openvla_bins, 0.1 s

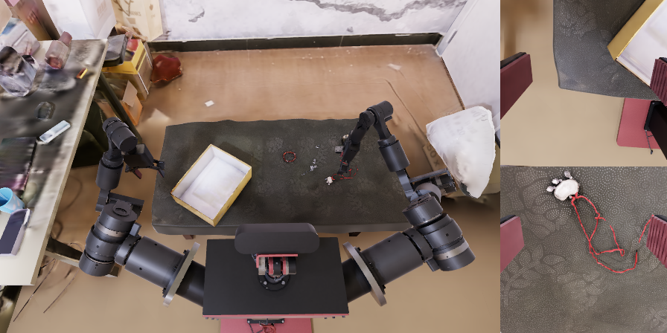R 419 -7 1353, 2 45 89, 26 -86 43, 86. L -408 40 1221, 4 46 89, 100 -7 -1, 86. Camera 1327, -2 -48 -88

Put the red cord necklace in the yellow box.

124 132 135 127 117 109 255 128 128 128 128 128 128 255
